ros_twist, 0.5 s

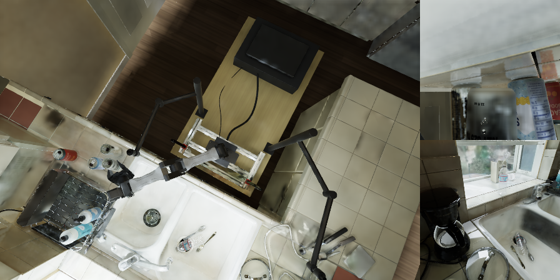R 354 -501 85, -30 -79 -54, 90 -42 11, 54. Camera 136 -12 1233, -13 -7 -99, -46 89 0

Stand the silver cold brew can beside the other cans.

twist: {linear: {x: 0.000, y: -0.007, z: -0.035}, angular: {x: -0.01, y: 0.03, z: 0.02}}
gripper: {position: 0.048}
